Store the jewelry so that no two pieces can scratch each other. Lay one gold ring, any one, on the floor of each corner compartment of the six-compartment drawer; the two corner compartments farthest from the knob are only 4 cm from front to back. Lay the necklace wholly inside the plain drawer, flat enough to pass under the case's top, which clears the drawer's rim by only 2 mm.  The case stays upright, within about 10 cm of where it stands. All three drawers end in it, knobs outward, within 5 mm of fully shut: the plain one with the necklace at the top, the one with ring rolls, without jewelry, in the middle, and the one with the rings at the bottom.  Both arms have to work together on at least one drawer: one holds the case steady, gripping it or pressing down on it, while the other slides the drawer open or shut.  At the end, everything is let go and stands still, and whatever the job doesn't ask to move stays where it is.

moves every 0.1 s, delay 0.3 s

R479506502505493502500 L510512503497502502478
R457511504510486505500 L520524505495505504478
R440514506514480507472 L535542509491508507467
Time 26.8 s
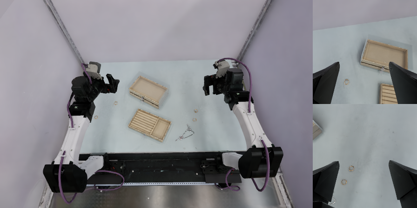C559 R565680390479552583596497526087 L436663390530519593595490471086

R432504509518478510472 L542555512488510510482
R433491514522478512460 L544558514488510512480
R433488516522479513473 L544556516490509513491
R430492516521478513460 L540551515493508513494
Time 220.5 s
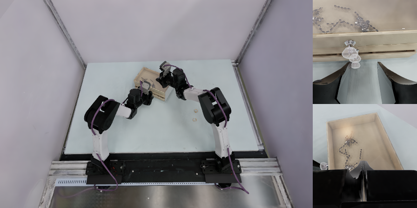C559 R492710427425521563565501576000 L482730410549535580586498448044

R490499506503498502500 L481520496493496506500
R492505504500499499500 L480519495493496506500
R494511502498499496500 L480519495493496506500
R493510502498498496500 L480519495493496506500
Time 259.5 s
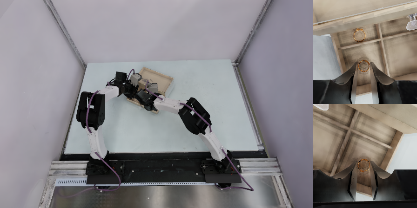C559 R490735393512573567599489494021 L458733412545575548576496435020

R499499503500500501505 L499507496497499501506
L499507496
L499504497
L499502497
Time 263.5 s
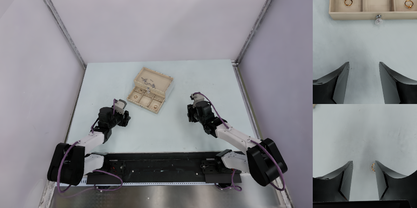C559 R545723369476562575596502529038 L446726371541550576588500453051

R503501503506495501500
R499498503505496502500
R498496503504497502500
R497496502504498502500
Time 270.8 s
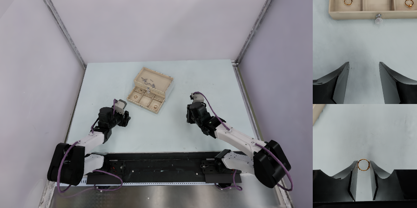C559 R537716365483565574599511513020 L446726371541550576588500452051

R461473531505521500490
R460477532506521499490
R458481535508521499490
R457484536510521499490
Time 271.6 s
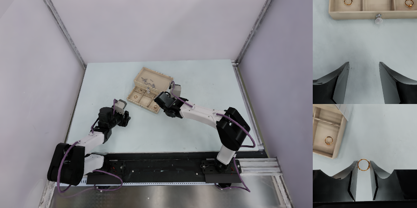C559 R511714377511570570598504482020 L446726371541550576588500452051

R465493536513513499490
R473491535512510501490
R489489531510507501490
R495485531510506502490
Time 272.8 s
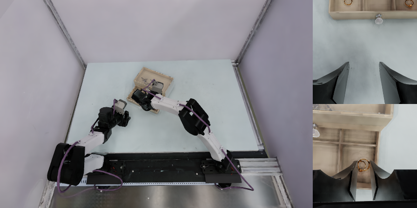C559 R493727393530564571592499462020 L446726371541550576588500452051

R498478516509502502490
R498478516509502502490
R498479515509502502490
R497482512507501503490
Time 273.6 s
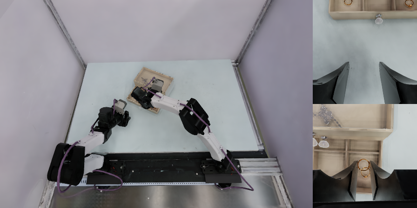C559 R493723397531560574591503460020 L446726371541550576588500452051

R499497499
R499498499
R499498499
R499498499
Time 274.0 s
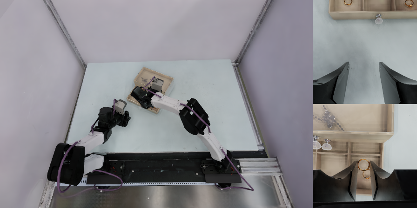C559 R492722398531559575591504459020 L446726371541550576588500452051

R499498499
R499498499
R499498499
R499498499
R499498499
R499498499
R501502504
R504506509499502500490
R507510513499503500490
R509515517498504499490
R511523515497504497490
R510531512496503496490
R509537506494502494490
R508539504494502494490
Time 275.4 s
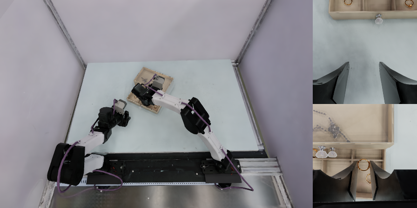C559 R493719402531557576590509457020 L446726371541550576588500452051

R506536504494501495490
R507534504495502495490
R507531503495501495490
R506528502495501496490
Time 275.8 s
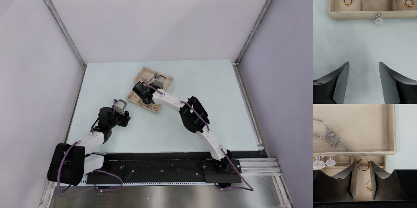C559 R494722405533558575589508455020 L446726371541550576588500452051

R506526500495501496490
R505525499496500496490
R505525499495500496490
R505526498495500496490
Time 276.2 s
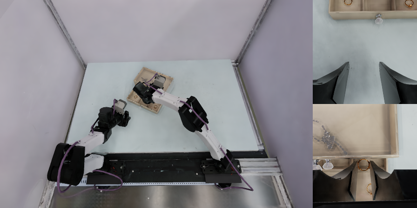C559 R495723406534558574589507454020 L446726371541550576588500452051

R505525498495500496490
R504518498496500497490
R502508499
hold
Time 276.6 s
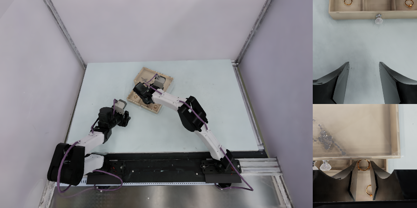C559 R495726406535558573589505454020 L446726371541550576588500452051

R499497499
R499498499
R499497499
R499497499
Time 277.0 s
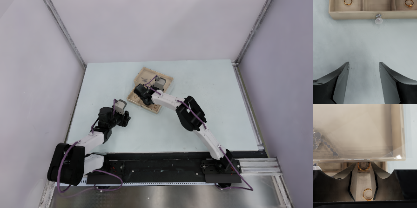C559 R496730406537559572588502453020 L446726371541550576588500452051

R499497500
R499497500
R499497500
R499497500
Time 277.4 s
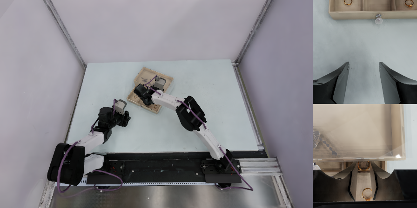C559 R496731406537560571589501454020 L446726371541550576588500452051

R499497500
R500497502
R501497504501501501490
R501498504
R501500504
R501501503
R502502502
R501502502
R502502502
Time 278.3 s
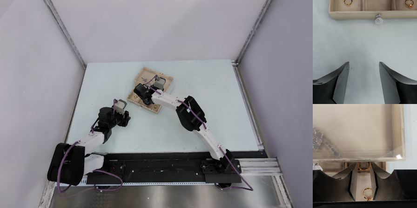C559 R496730406536560571588502453020 L446726371541550576588500452051

R501502502
R501502502
R501502502
R501502502
R500502501
R500502501
R500502501
R500502501
R500502501
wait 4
R500504501
R501505502500500499490
R502505502
R503505503500501499490
R503502502
R502501502
R502499501
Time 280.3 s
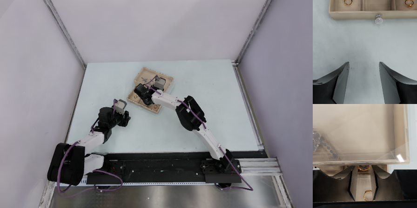C559 R496732407536560571588502453020 L446726371541550576588500452051

R502498501
R502498501
R502497501
R502498501
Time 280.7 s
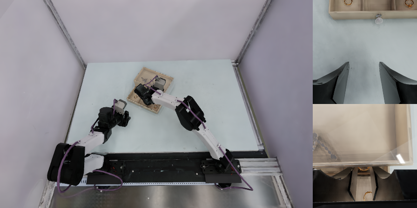C559 R496733407537560571588502453020 L446726371541550576588500452051

R502498501
R502498501
R502498501
R502498501
R502498501
R502498501
R502498501500500499514
R502498501500500499507
R502498501500500499505
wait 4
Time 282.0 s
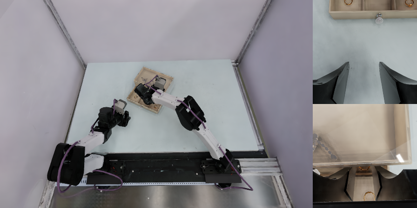C559 R497732407537560571588502453027 L446726371541550576588500452051

hold
R500500499500500499507 L499500501500499500500
R500500499500500499507 L499499502
R500500499500500499505 L503495505502498499500
L507491507503498498500
R495486496502499501500 L511487510505498497500
R491473491504497503500 L514485512506498497500
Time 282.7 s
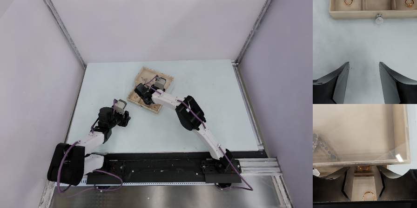C559 R497732407537560571588501453032 L446726371541550576588500452051

R482458482506492505500 L515484513506498497500
R473443473509487508500 L514484514506498497500
R475438474512481508500 L513483515506498497500
R476441479513477509500 L512484515507498497500
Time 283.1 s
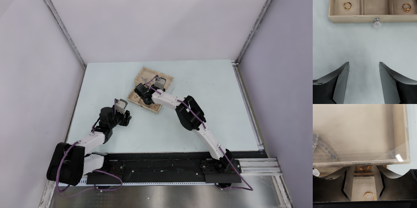C559 R497732407537560571588501453032 L448725371541548577588500453051

R487456484512477507500 L511486514506498497500
R494469488510477505500 L511488512506498497500
R497477488509476504495 L510489512505498497500
R496477487508475505495 L510489512506499497500
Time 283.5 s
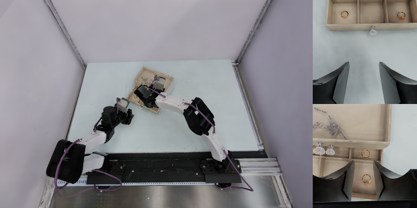C559 R495717400525554580594508466032 L452723373543545579588500452051

R495473488509474506495 L509490512505498497500
R494470488509473507500 L510490512505498497500
R493470486510471507500 L510491511505499497500
R494472485509470506500 L510491511505499497500
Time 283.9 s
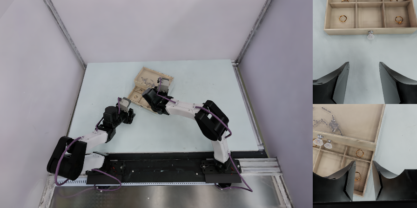C559 R500713396513548587598508482028 L454723375543543580588500452051

R493474483510469506495 L509491511505498497500
R493474483510469506495 L510492510506498497500
R492475483510469506494 L509492510506498497500
R491474483511469506500 L508493510505498498500
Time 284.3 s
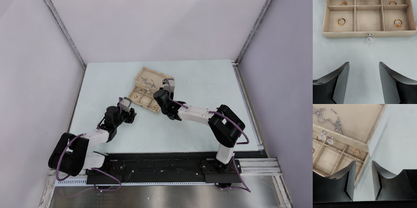C559 R505707393496542591600509500026 L456723376544541580588500452051

R488476487511469506500 L507494508504498498500
R486479488511469505500 L508495507504499498500
R484483492511470505500 L508496507504499498500
R483486494511471505500 L508497507503499498500
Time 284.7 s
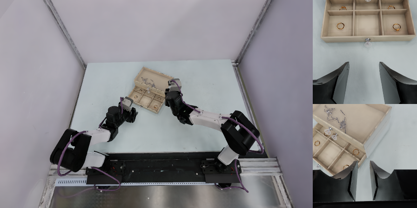C559 R510703391479535591598510519020 L457723377544538581588501452051

R482487495511471505494 L507497507503498498500
R481486495511471505494 L507496506503498498500
R480487495511470505493 L507496506503498497500
R480490494511470504500 L506496506503499498500
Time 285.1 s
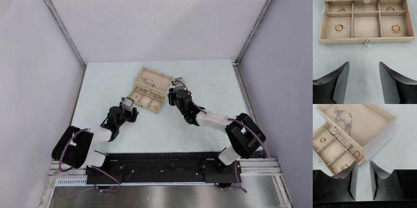C559 R512701393463529588593509536019 L459723378544537582588501452051

R480494493511470503500 L506497506503499498500
R481498491510470502500 L506497505503499498500
R481498490510470502500 L506497505503499498500
R482496490511469503500 L506497504502499498500
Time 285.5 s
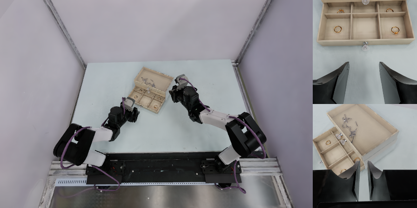C559 R513698396451522584587508549012 L460724379544536582588501452051

R482495490511469503495 L505497504
R482494490512469503495 L504497503
R482491491513469503500 L504497503
R482486493514469503500 L504498503
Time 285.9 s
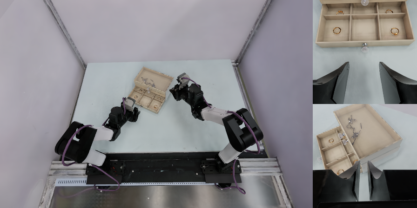C559 R514700399438518576578506562011 L461724379545535582588501452051

R484483495514471503500 L504498503
R485482496514473503500 L503498503
R486485494511478503495 L501497503
R487488493509482503495 L501496503
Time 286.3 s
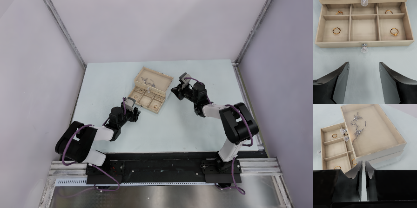C559 R515703402427515566567504574005 L461724379545535582588500452051

R487489489507485502500 L501497502
R486488487507487502500 L501498501
R486487487507488502500
R486488487506488502500
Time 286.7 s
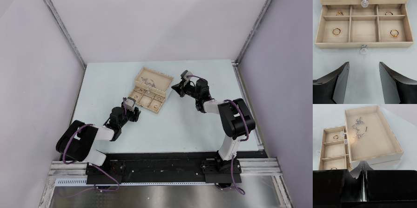C559 R515702405421511560560501580000 L461724380544534583588500453051

R486488487506488502500
R486489487506488502500
R487490487505489502500
R489493489504491501500
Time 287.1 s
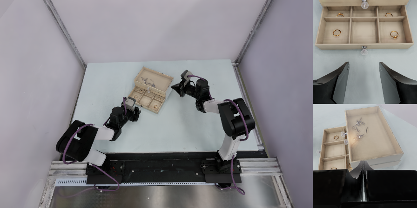C559 R515702405420510559559500581000 L461724380544533583588500453051

R492496491502493501500
R496499494501496500500
R498501496
R499502498
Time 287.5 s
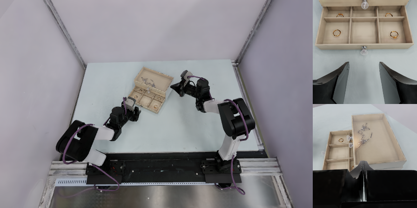C559 R513699404416506554554497584000 L462723380544533583588500453051

R500503499
R500503499
R501503500
R500503500
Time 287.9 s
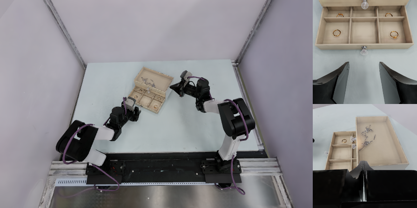C559 R512698403414505551551496586000 L462724380544533583588500453051

R500503500
R501503500
R500503499
R500503499
R500502499
R500503499
R501503499
R501502499
R492506507499498500500 L501506503498500501500
R484509515499496500500 L503512505497500502500
R477513521498495500500 L504518508496500502500
R475511524499494500500 L504524508495500503500
R483511516499495499500 L504522509496500502500
R490512510498497499500 L505515512498500501500
R496514504497497496500 L507508515
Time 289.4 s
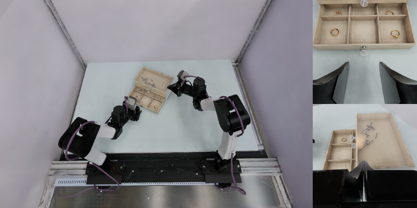C559 R508703406413508549549498587000 L462727381544537582588500453051

R498513502496498494500 L508504515
R498512502497498493500 L508502515502500500500
R499511502497498492500 L507501515
R499510501497498494500 L507500515
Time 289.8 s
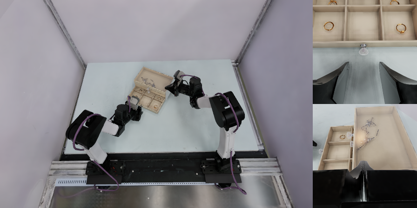C559 R505709408413512547547501588000 L464733384543543580588499453051

R500510500496499495500 L506503514
R501510498495499496500 L506504513
R501510498495499497500 L506503514
R501510498494499497500 L506500515
